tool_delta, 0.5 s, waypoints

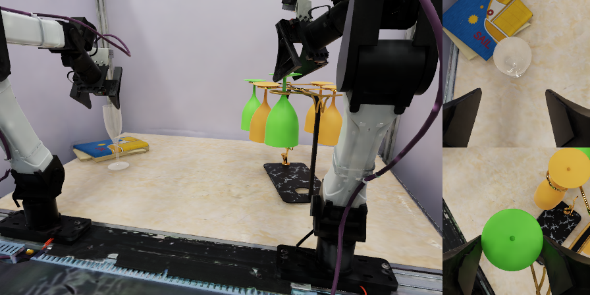R 151 64 704, -62 52 59, 70 2 71, 75. L -360 171 902, 8 65 76, 99 0 -10, 86. Camera 403, 0 33 94, 100 0 0

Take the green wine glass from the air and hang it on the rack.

R491495526497499501491 L501498543500500499486
